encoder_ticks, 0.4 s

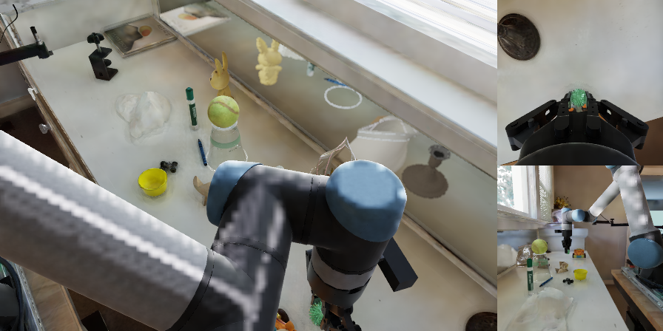R joints -230 -71 106 -125 -90 -30, 463 -347 51, 0 0 -100, -34 -94 0, 27. Camera 235 -464 629, 40 55 -74, 81 -59 0
-572,1244,3249,627,1024,1705,27

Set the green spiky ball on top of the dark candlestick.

-558,1248,3226,647,1024,1760,0
